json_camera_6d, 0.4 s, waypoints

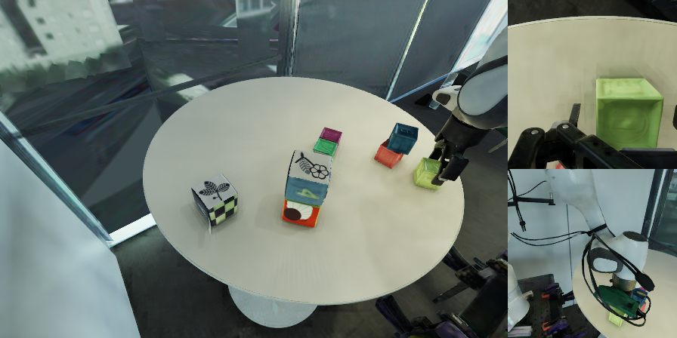R 463 8 630, 2 70 72, -37 67 -64, 87. Camera 504, -1 -69 -72
{"arm": {"position": [0.463, 0.008, 0.630], "rotation": [0.929, 0.252, -0.270, -0.369, 0.671, -0.643], "gripper": 0.087}}

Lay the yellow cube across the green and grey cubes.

{"arm": {"position": [0.463, 0.008, 0.635], "rotation": [0.930, 0.258, -0.264, -0.368, 0.677, -0.637], "gripper": 0.087}}
